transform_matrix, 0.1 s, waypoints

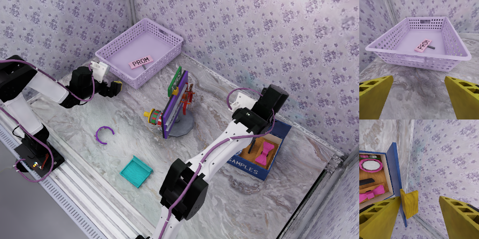R 561 -286 259, 78 22 -59, 58 14 81, 70. L 385 339 71, 88 20 -43, 20 -98 -4, 93. Camera -68 -481 1057, 42 38 -82, 67 -74 -1
right matrix: -0.260 0.575 0.776 0.561 0.965 0.144 0.218 -0.286 0.014 0.805 -0.593 0.259; gripper: 0.070
left matrix: 0.426 0.202 0.882 0.385 0.054 -0.979 0.198 0.339 0.903 -0.037 -0.428 0.071; gripper: 0.093

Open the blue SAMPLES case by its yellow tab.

right matrix: -0.231 0.541 0.809 0.626 0.973 0.114 0.201 -0.275 0.017 0.833 -0.553 0.259; gripper: 0.073
